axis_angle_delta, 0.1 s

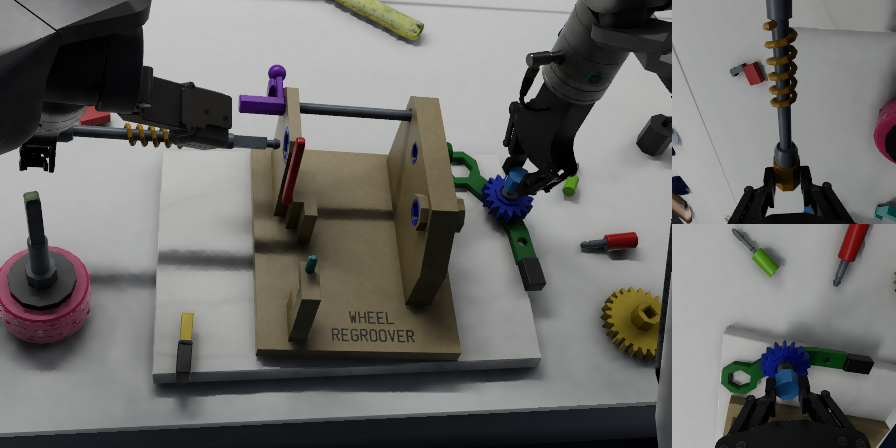R 519 -180 74, 0 0 -100, -97 -25 0, 21. L 521 272 128, 50 15 -85, -87 5 -50, 24. Camera 2 203 750, 55 -23 -81, -12 -97 19

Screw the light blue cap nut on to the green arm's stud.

right position: 0.0 0.0 -0.6; rotation: -0.68 -0.62 -0.39 0.1; gripper: 0.0
left position: 0.0 0.0 0.0; rotation: -0.33 -0.80 -0.50 0.1; gripper: 0.0
